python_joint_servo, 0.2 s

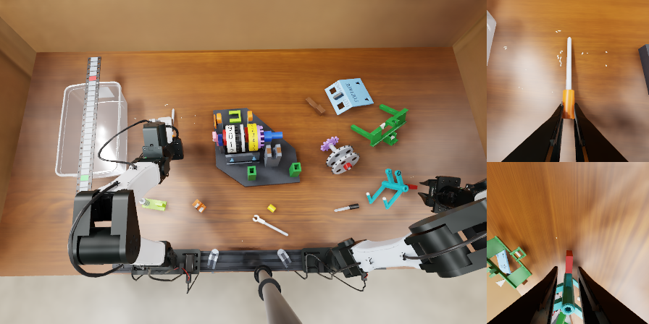R joints -67 103 67 -49 -24 28, 200 -527 66, 41 10 -91, -91 8 -40, 30. L joints 2 94 38 3 -3 -3, 373 260 35, 60 5 -80, 8 -100 0, 16. Camera 29 18 894, 30 0 -95, -1 -100 -1
right.servo_j([-1.177, 1.803, 1.172, -0.849, -0.424, 0.492])
right.gripper.move(0.030)
left.servo_j([0.037, 1.640, 0.672, 0.048, -0.046, -0.046])
left.gripper.move(0.016)

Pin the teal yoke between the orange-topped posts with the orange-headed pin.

right.servo_j([-1.145, 1.835, 1.137, -0.792, -0.412, 0.525])
left.gripper.move(0.000)
